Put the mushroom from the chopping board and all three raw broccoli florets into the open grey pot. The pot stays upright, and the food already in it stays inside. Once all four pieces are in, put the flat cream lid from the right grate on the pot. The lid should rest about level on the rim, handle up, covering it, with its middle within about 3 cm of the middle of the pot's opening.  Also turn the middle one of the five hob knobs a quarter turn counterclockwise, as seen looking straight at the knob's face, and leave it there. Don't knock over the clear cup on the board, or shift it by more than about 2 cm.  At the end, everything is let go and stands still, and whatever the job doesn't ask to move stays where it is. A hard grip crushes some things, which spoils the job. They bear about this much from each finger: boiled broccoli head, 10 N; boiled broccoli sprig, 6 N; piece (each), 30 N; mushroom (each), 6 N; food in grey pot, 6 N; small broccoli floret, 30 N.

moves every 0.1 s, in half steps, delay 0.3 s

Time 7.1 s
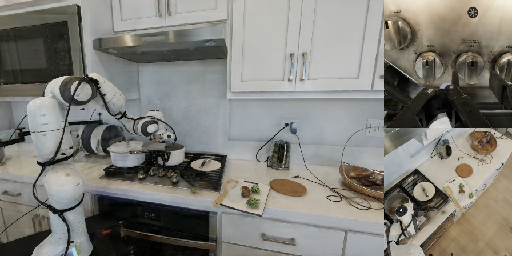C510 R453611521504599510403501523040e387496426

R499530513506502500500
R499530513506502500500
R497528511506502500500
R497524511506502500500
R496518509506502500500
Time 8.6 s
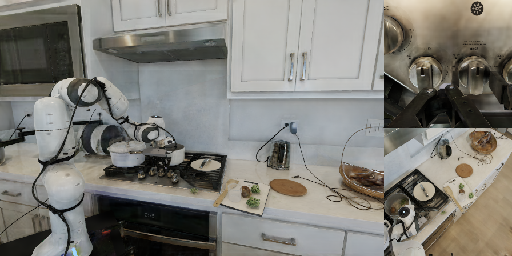C510 R453618523503599513403500524040e391497429

hold
hold
R500498500500500500460
R500500500500500500460
R500500500500500500462
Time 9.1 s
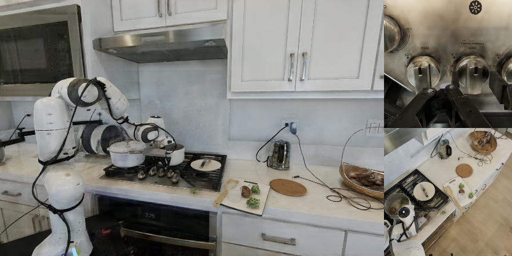C510 R453618524503599513403500524040e391497429

R500498500500500500473
R500500500500500500482
R500500500500500500484
R500500500500500500484
R500500500500500500484
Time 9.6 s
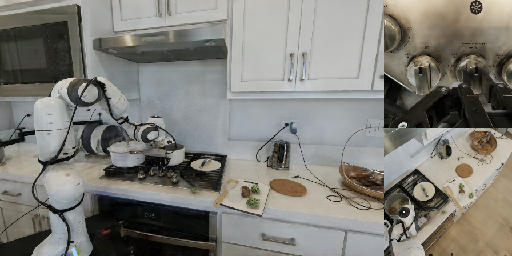C510 R453618524503599513403500523015e391497429

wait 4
R500500500499478496490
R500500500498454492490
R500500500497414488490
R500500500496386485490
R500500500495364481490
R500500500494352479490
R502500499494350479490
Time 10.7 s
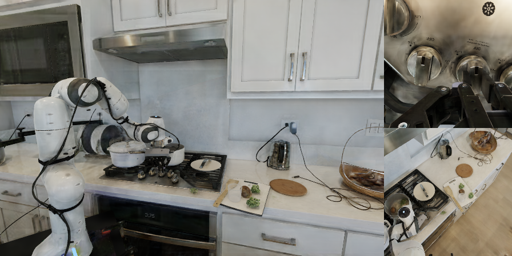C510 R453618524503599514400504497015e391497429

R502498499494348479490
R502498499493366483490
R502498499494386485490
R502498499495426491514
R504498499497458495510
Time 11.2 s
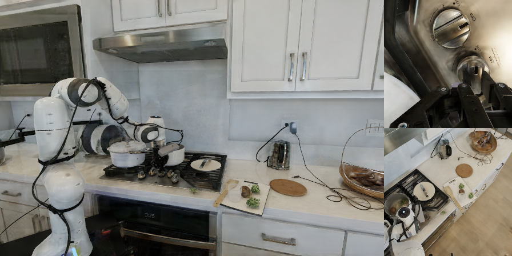C510 R452618524504599514448514416016e391497429

R504498499498480499510
R504498499498490499500
R504498499498494501500
hold
hold
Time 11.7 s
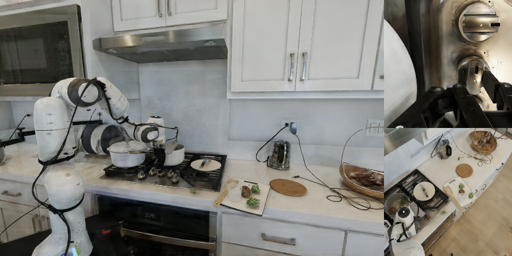C510 R452618524504599515477515404025e391497429

hold
hold
hold
hold
R504502499
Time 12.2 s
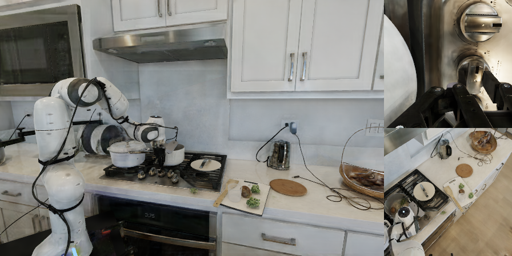C510 R452618524503599514479515403025e391497429

R504504499
R502502499
hold
hold
hold
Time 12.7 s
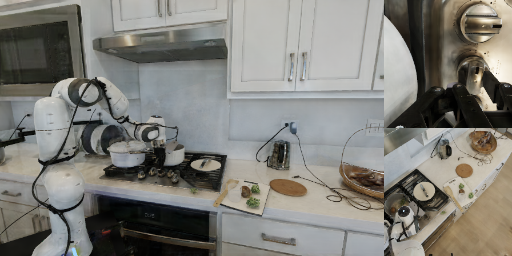C510 R453618523503599514478514403025e391497429

hold
R498480494
R497460488
R496420476
R496384464
R512376453502512499524
R527382445506522498524
R545414442508536500521
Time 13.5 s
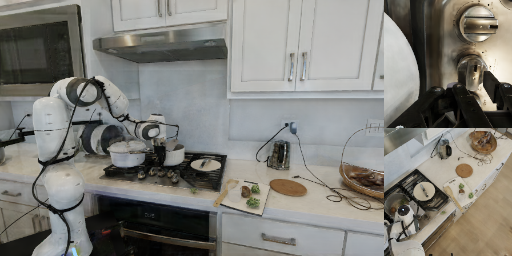C510 R453613523502599513478513403025e389497428

R555442444509548504512
R562462446510556506500
R566472451510558506500
R566472453512560505500
R567470457512560505500
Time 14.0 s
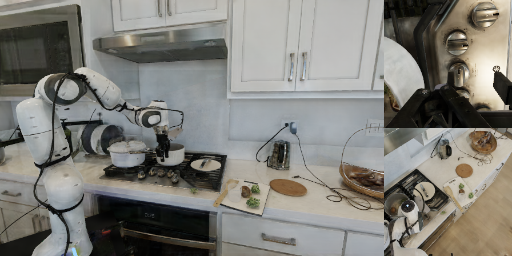C510 R462595513506599515464516408049e382495419

R568468459514560505500
R568466461514560505500
R570466460514560505500
R570466460514560505500
R573468462514560505500
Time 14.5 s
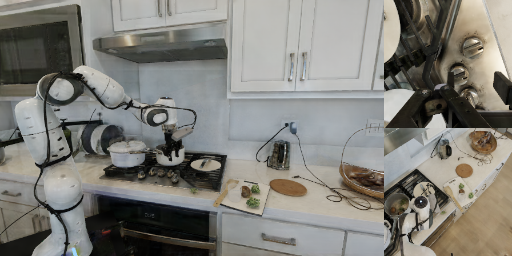C510 R478590502509598519433520428049e383495417

R573470464514560505500
R576472465514560505500
R578474467514560505500
R580476468514560505500
R582476467514560505500
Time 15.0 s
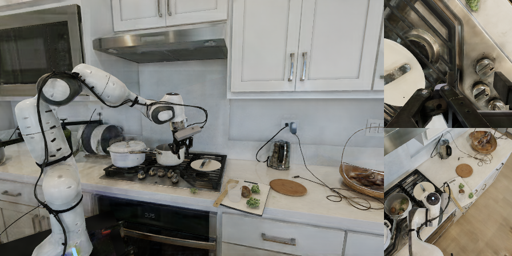C510 R492584492514597521413522457049e384495416

R583474469513560503500
R585474469513560503500
R585474469513560503500
R586474466513560503500
R588474466511560503500
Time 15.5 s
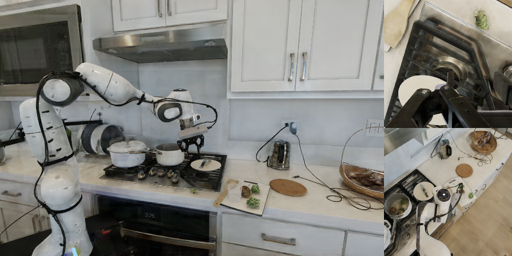C510 R506579483519596522403522490049e388495417

R590474465511560503500
R588476466511558503500
R580478468509554504500
R564484475507544502500
R553486480505538503500
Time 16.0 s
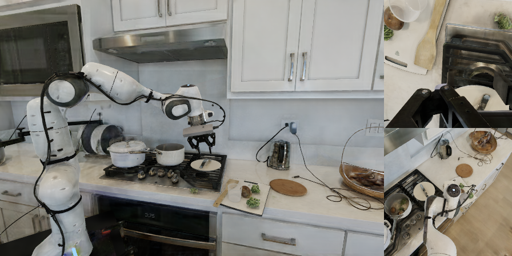C510 R521573475525594521405519525049e394496418

R543488484503534503500
R538490486503530503500
R534492487501526502500
R530494488501522502500
R521496492499516502500
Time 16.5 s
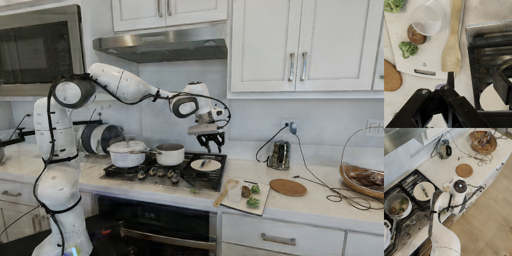C510 R531570470528594520413516546049e399498419

R517496495499516502500
R517496495500516500500
R519496493500516500500
R520496490500516500500
R518496491498514501500
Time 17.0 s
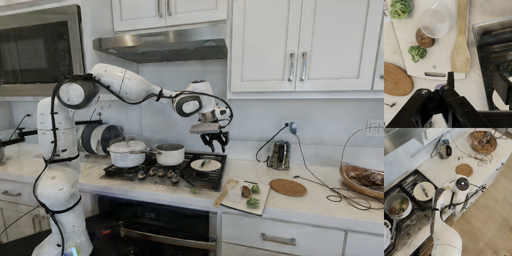C510 R534569469529594519416515553049e401498420

R514498496498512501500
R508500500498510501500
R506502500498508501500
R504502501498508501500
R504500501498508501500
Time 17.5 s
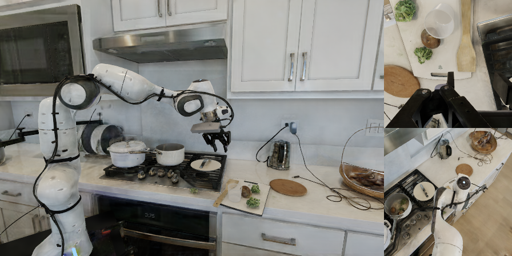C510 R536568467529594518419515556049e402499420

hold
hold
R499500504
R497500505
R497500505
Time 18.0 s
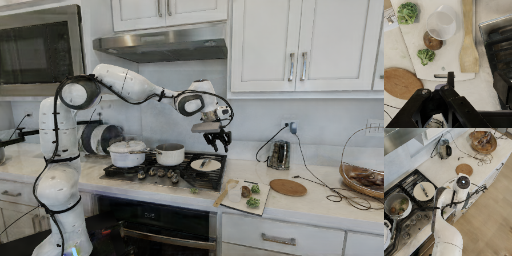C510 R537569467530594517420515559049e403499421

hold
hold
hold
hold
R513512501501504502520
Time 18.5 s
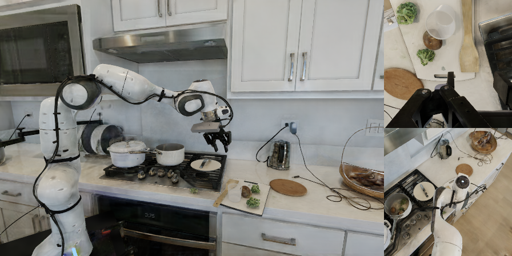C510 R537569467530594516421515559049e403499421

R528524503502508501520
R551540505503514503518
R570554508503520505508
R574552507505520503500
R585554506505520503500
